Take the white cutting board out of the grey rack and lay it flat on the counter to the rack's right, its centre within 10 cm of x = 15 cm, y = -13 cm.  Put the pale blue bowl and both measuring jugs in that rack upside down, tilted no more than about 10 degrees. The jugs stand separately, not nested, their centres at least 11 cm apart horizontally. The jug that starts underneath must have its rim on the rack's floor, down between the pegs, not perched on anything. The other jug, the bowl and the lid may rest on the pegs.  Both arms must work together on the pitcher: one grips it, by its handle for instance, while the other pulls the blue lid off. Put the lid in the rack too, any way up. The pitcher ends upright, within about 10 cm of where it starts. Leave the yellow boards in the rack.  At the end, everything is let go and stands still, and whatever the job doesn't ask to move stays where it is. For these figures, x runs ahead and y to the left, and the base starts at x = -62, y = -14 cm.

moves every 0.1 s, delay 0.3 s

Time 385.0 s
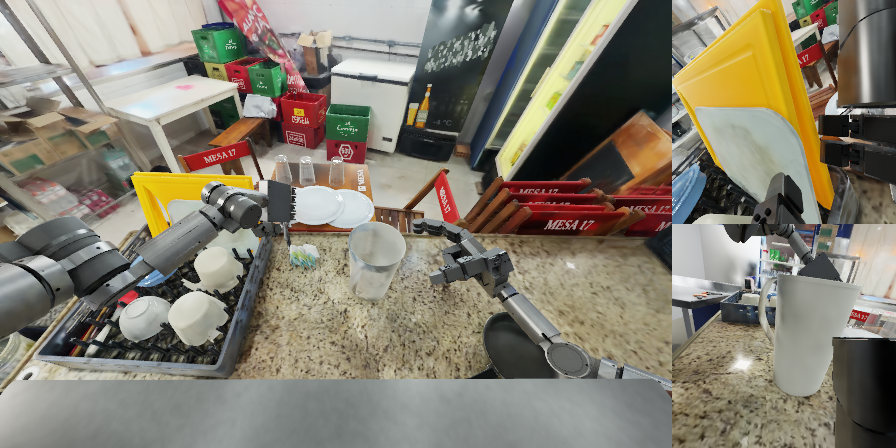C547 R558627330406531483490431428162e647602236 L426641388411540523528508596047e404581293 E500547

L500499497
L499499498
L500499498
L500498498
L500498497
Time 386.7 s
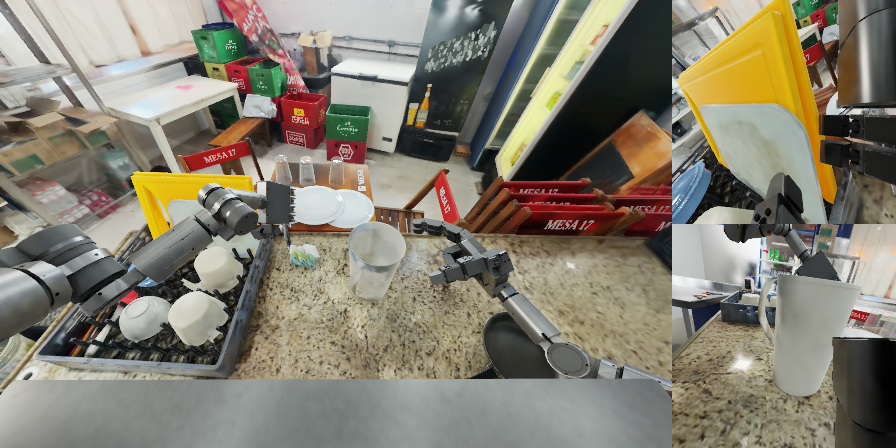C547 R558627330406531483490431428162e647602236 L426640385411538523529508595047e401584292 E500547

L501499500500502505500
hold
L500498498
L499497496
L499497494
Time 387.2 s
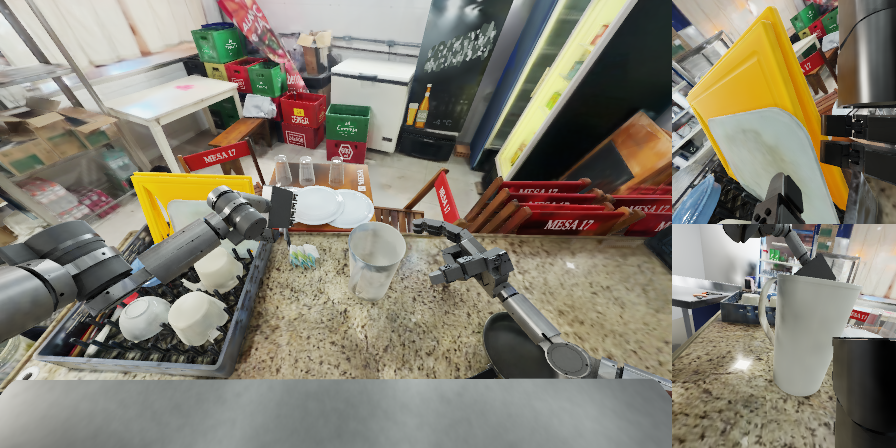C547 R558627330406531483490431428162e647602236 L425640385408528527531511594047e404583292 E500547

L499497493
L499496492e486500501
L499496492e486498502
L498496495
L499497495
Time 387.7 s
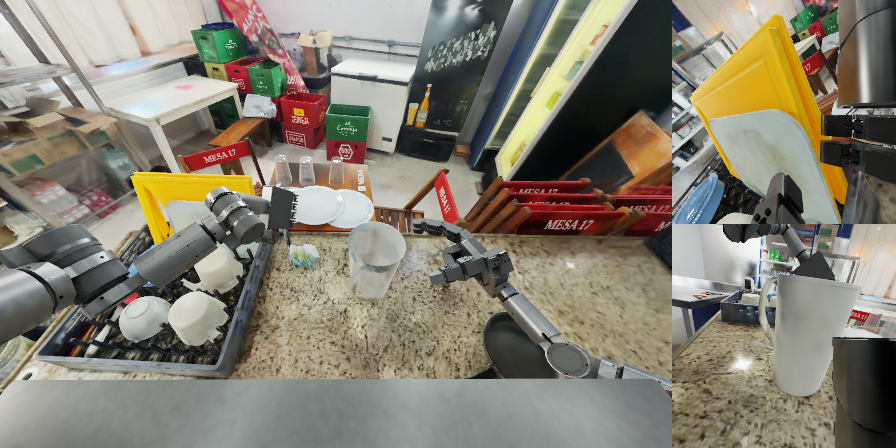C547 R558627330406531483490431428162e647602236 L426639382408528528532511594047e401585291 E500547

L499497494
L499497494
L500497495
L500498495
L499498495
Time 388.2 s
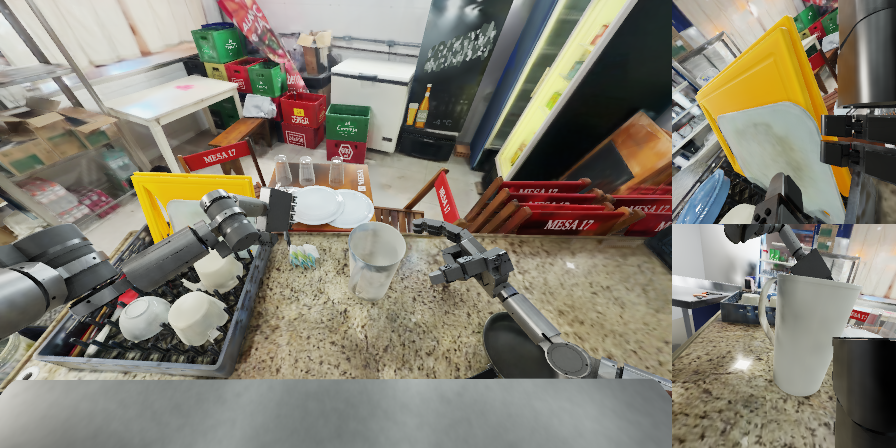C547 R558627330406531483490431428162e647602236 L426637379408528528532511594047e396586291 E500547

L499498496e493496502
L500498497e494495502
L499497497
L499498497
L500499498
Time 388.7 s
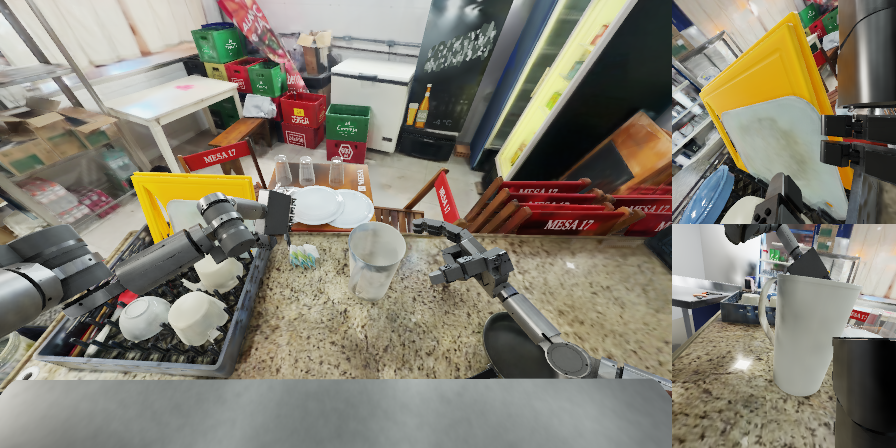C547 R558627330406531483490431428162e647602236 L425637376408528528532511594047e393586291 E500547

L500499498
L500499497
L500499497
L500499498
L499499498
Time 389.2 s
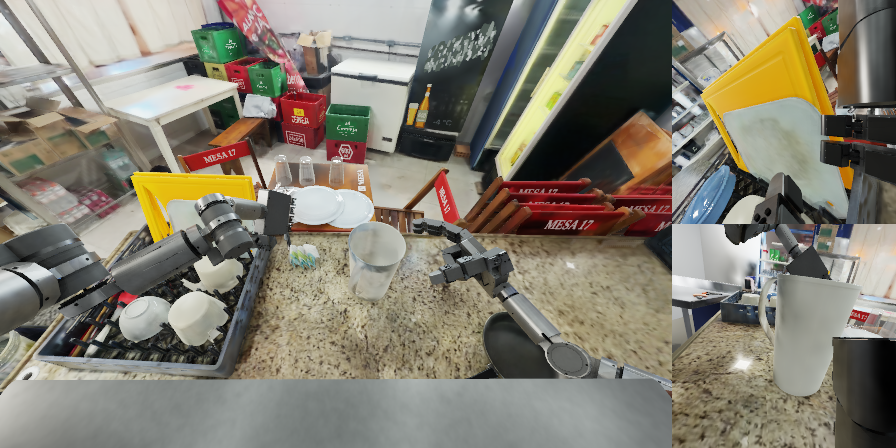C547 R558627330406531483490431428162e647602236 L425636375408528528532511594047e392586291 E500547

L499499497
L500499497
L500499498e496495502
L500499498e496495502
L499498498
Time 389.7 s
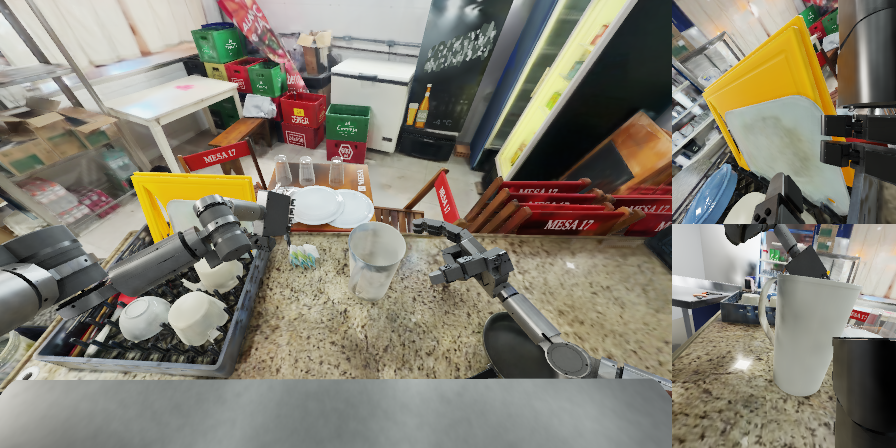C547 R558627330406531483490431428162e647602236 L425635374408528528532511594047e391586291 E500547

L499498498
hold
hold
hold
hold
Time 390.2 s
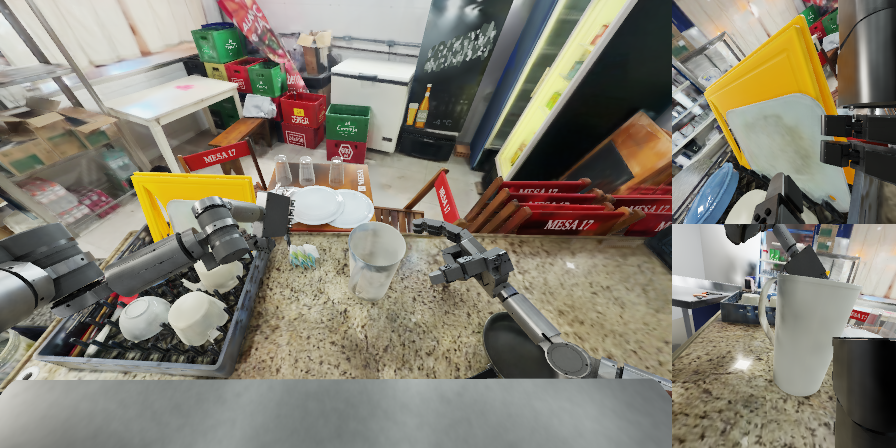C547 R558627330406531483490431428162e647602236 L425635373408528528532511594047e390586291 E500547

L504500503500501499508
L508502507501502498508
L508502508501502497512
L507502508501502497509
L505502509501502497510
L503502509500502497508
L500502510500501498506
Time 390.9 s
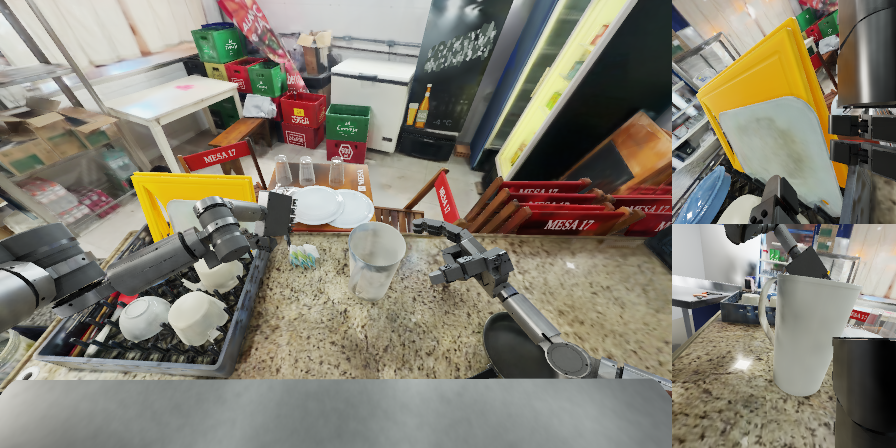C547 R558627330406531483490431428162e647602236 L427637375410530531535509593064e390586292 E500547

L498501510501501498500
L498501507
L497501506500500499504
L498501506
L498501506500501499500
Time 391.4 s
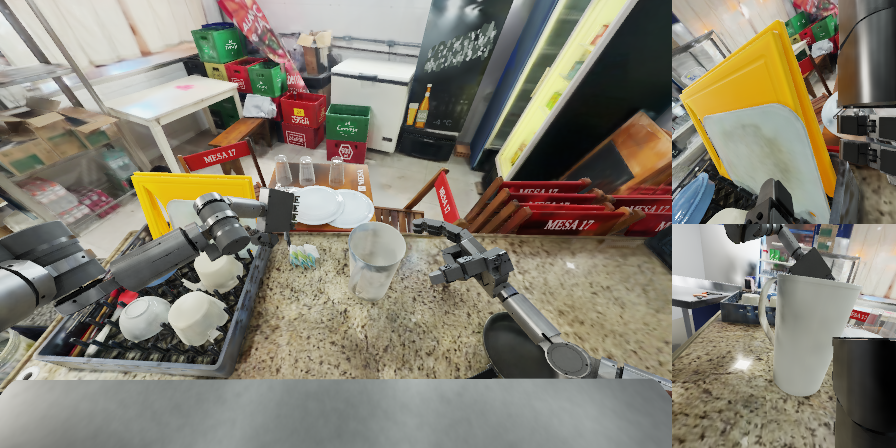C547 R558627330406531483490431428162e647602236 L429638380412534534538506592078e391585292 E500547

L498501505e503504498
L498500505500500499504e505505497
L498501504
L499501504500500499500
L499500504
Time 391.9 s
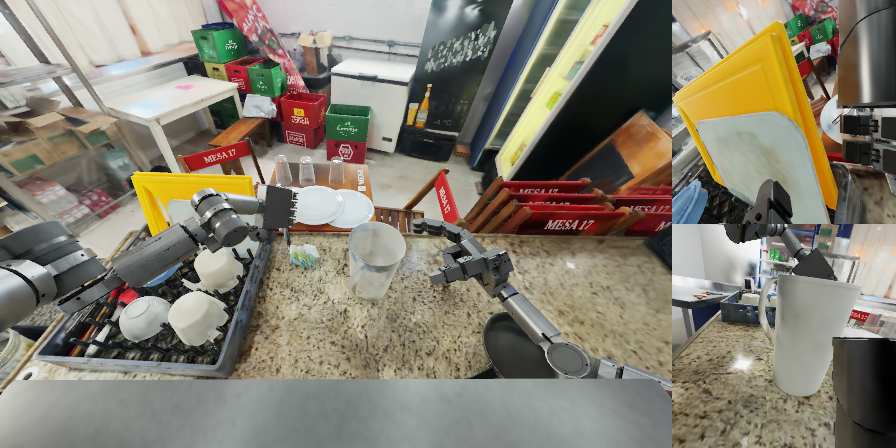C547 R558627330406531483490431428162e647602236 L427638384413534535539505592082e392585292 E500547

L499500503501500499500
L499500503
L498500502
L499500502500501500504
L499500502e505503498
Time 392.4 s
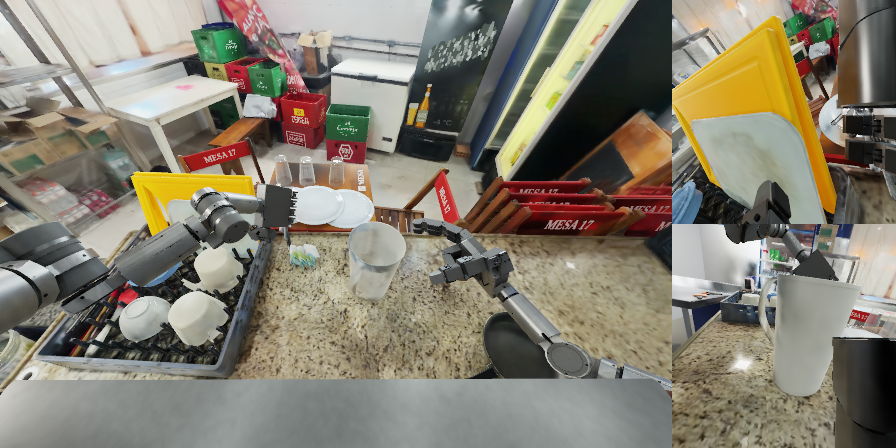C547 R558627330406531483490431428162e647602236 L427639386414536536540504592087e393585292 E500547

L499499502e506504498
L500501502
L500500502
L500500502500500499500
L500499502
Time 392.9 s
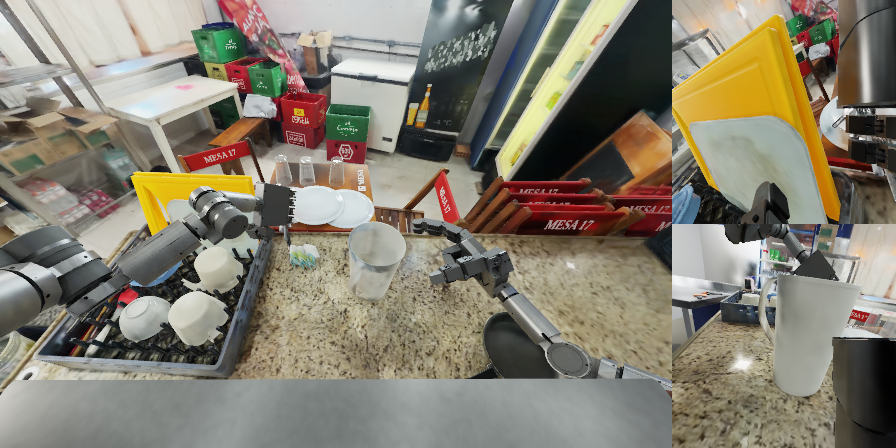C547 R558627330406531483490431428162e647602236 L425639387414536536540504592091e394586292 E500547

L499499502
L499500502
L499500502
L499500502500500499500
Le504504498
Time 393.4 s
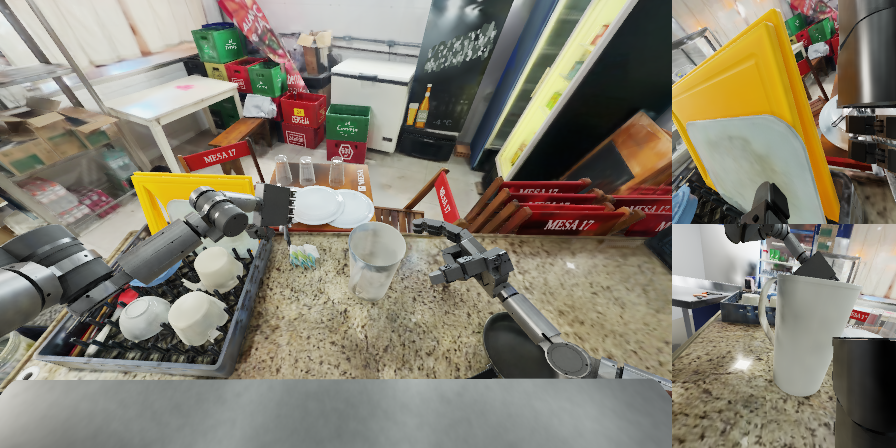C547 R558627330406531483490431428162e647602236 L425640388414536536540504591091e395585292 E500547

Le505504498
hold
hold
hold
hold
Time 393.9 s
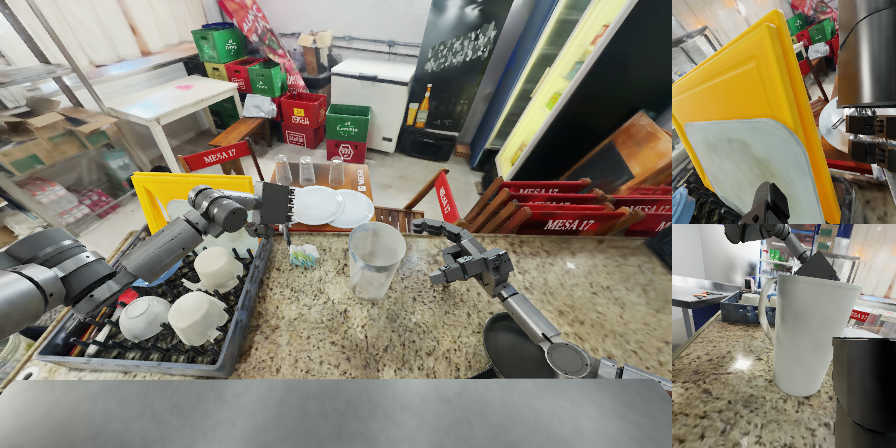C547 R558627330406531483490431428162e647602236 L425639389414537536540503592091e396586292 E500547

hold
L500500501
L500500502
L500500502
L500500503
L500500503
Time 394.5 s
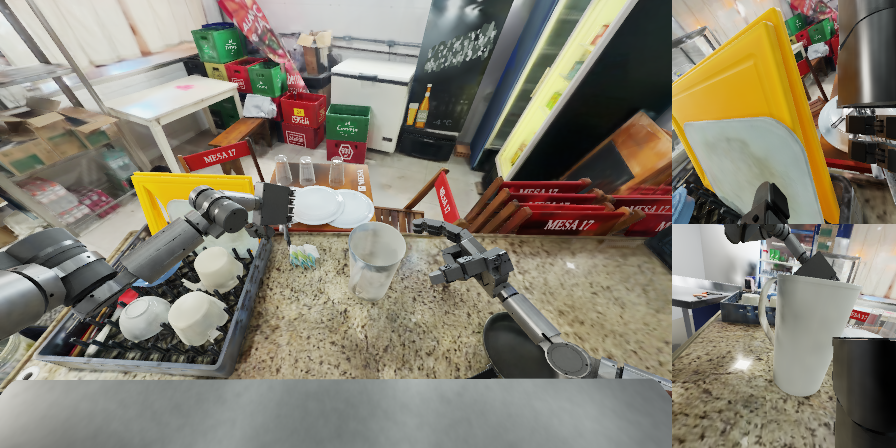C547 R558627330406531483490431428162e647602236 L425640389414537536540503591091e396586292 E500547

L500500502
L501500502
L501500502
L500500502
L500500503
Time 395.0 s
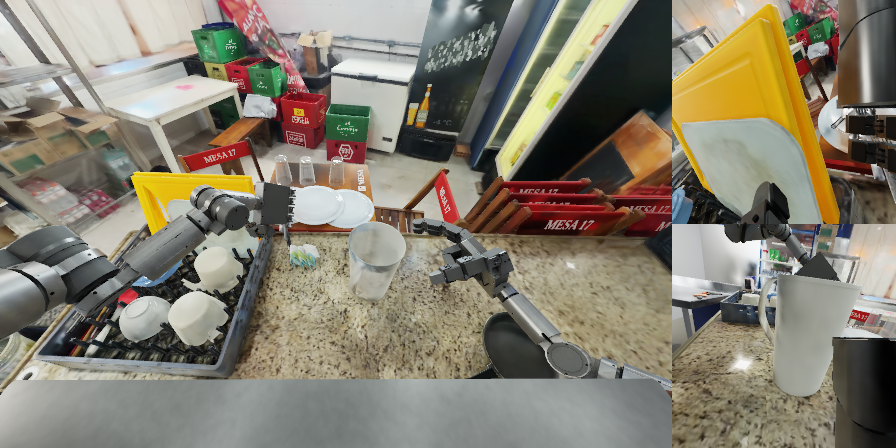C547 R558627330406531483490431428162e647602236 L425641390414537536540503591091e398585292 E500547

L501500502e507502499
L501500502e506503498
hold
L500500501
L500500502
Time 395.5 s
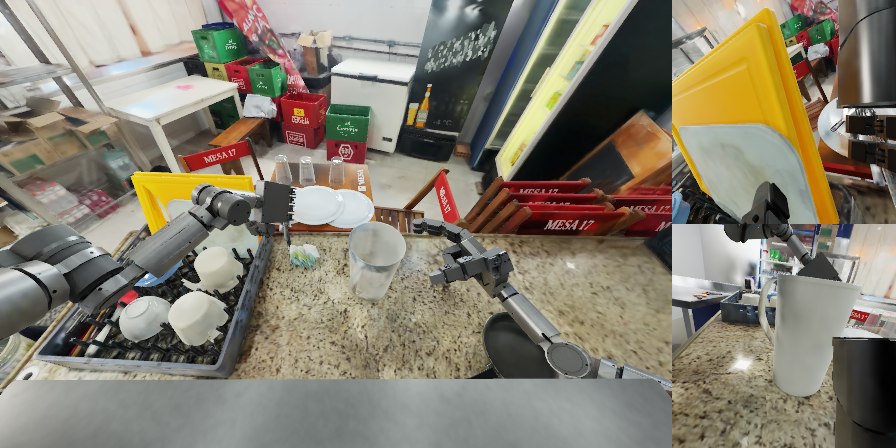C547 R558627330406531483490431428162e647602236 L425640392415537536540503592091e400584292 E500547

L500500502
L500500502
L500501503
L501500503
L501500502e506500499
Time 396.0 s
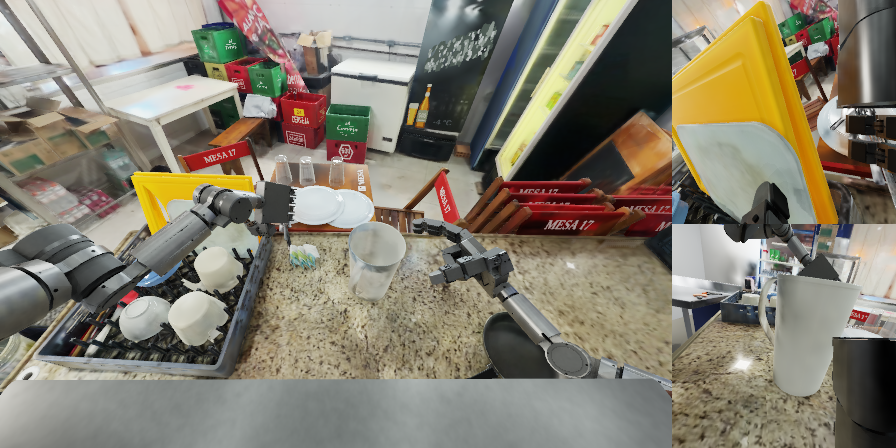C547 R558627330406531483490431428162e647602236 L425641392414537536540503592091e402583293 E500547

L500500502e505500499
L501501502
hold
L501499502e504498500
L501500502
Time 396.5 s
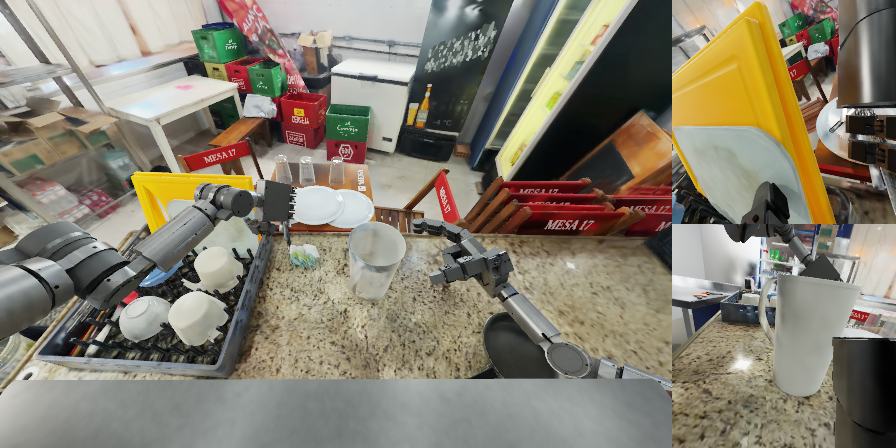C547 R558627330406531483490431428162e647602236 L425642394414537536540503592091e405580293 E500547

L501502502
L500502502
L500500500
L500500500
hold
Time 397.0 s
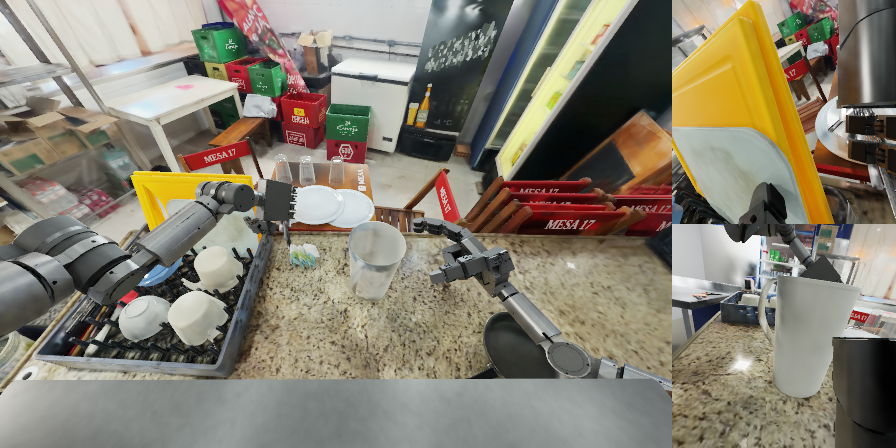C547 R557626330406530483490431428162e647602236 L426641395415537536540503592092e408577293 E500547

hold
hold
hold
L501501501
L501502502
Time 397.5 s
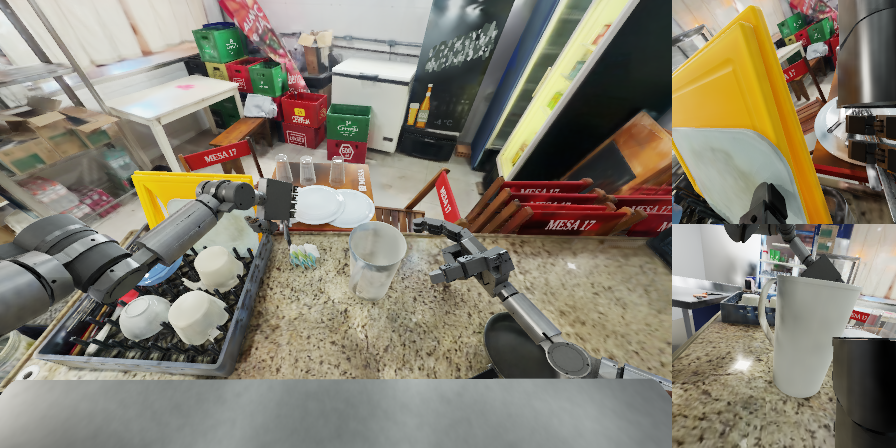C547 R558626330406530483490431428162e647602236 L426641395415538537540503591092e408576294 E500547

L501502502
L503501502
Re501506499 L504502501e506502500
L504502500
L504502500
Re501505499 L503502501
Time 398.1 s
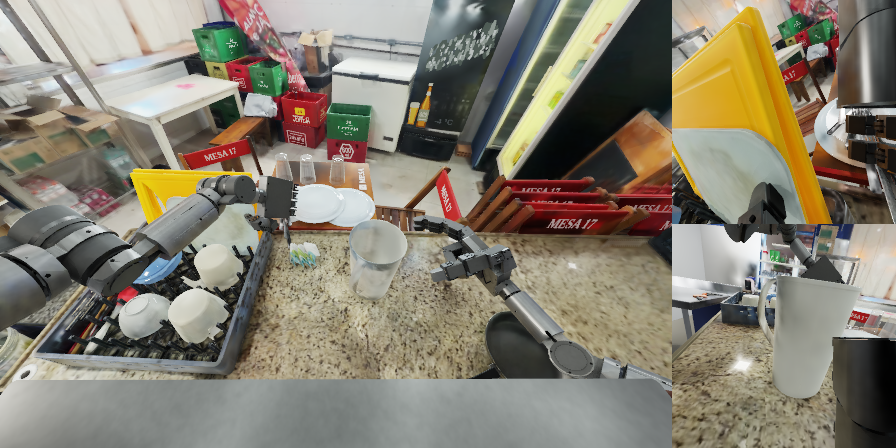C547 R563621336406530483491431428162e653599242 L431635401414537536540502592093e417568299 E500547

R500498500e501501499 L503501500
R500497500 L504501500
R500497500 L504501500
Re500497500 L503502501
Re500494500 L503501500
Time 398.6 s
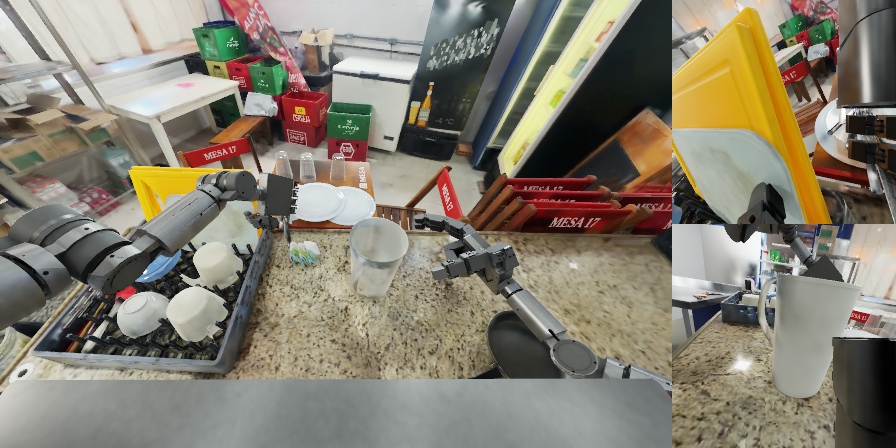C547 R564625331406530483491431428162e655605236 L434640396414536536540503592093e420573294 E500547

Re499502496 L504503500e505499500
R501497500e499500496 L504501500
R501497500 L504500500
R501498499 L504500500
L504500500
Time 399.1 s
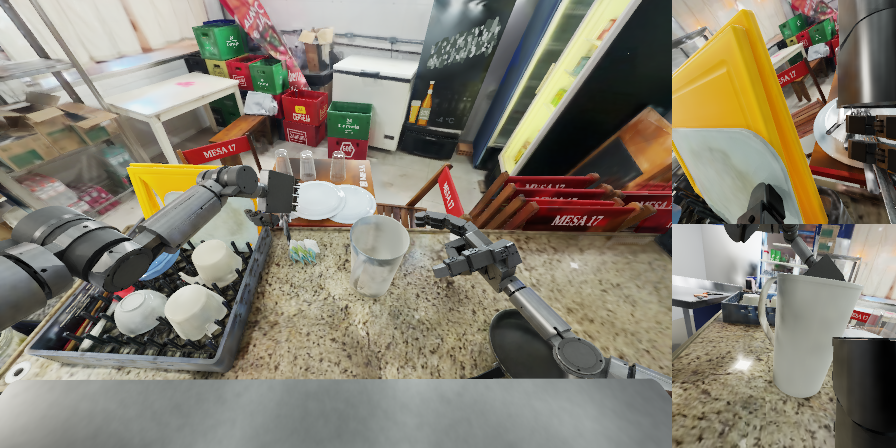C547 R562621332406530483491431428162e653604237 L433636398414536536540502592093e419571296 E500547

Re500504499 L504502501
Re499500499 L503501500
R500498500 L502501500
R500498500 L502501500
hold
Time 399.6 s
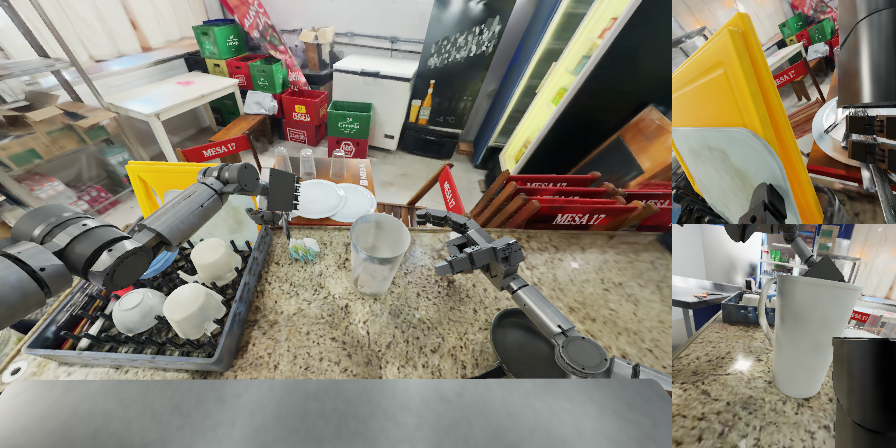C547 R567616336406530483491431428162e658600241 L439631402414537536540503592093e425566299 E500547

hold
hold
hold
hold
hold
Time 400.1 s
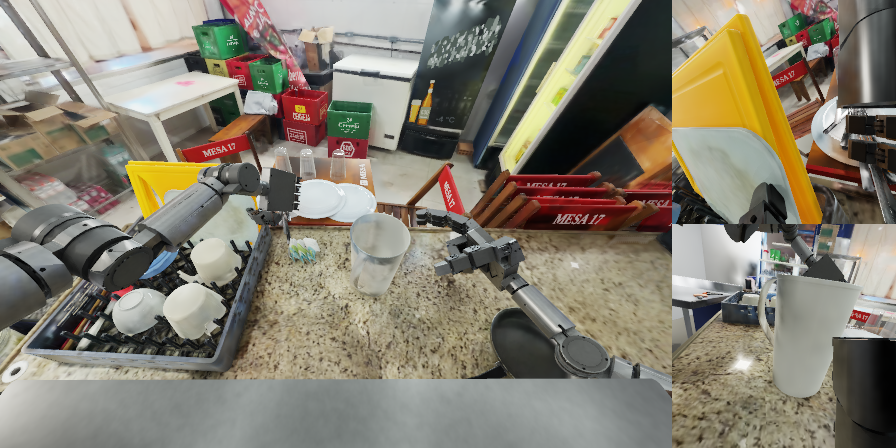C547 R567616336406531483490431428162e658600241 L439631401414537536540503592092e425566299 E500547

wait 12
L502501502
L503502503
L505503503
L506502502
R501496499 L507500500
R501495499 L507500498
R501496500 L504500496
R501498500 L502498495
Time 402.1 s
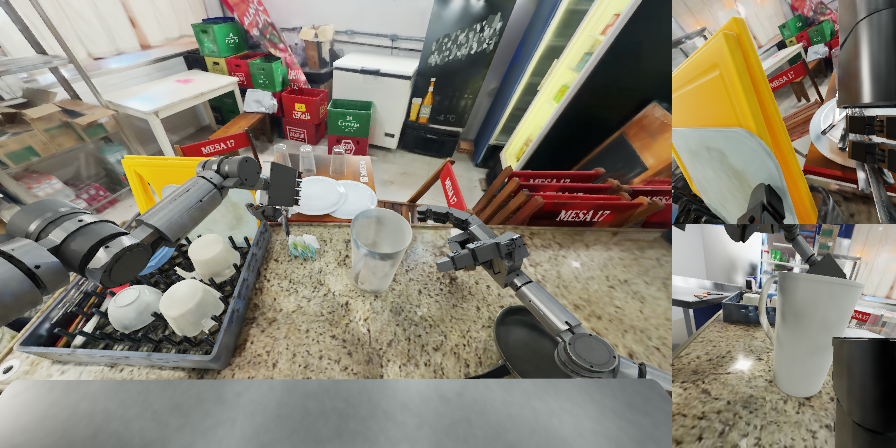C547 R559612331406530483491431428162e651599236 L433626397414537536540502592093e419564294 E500547

Re495476499 L501497494
R501497500e496479500 L500496493501501500489e482528494
R499498499e496489498 L501496493500501500489e473554494
R500504500 L498501493501503503500e474565494
R500508499 L495505490501500502487e483548493
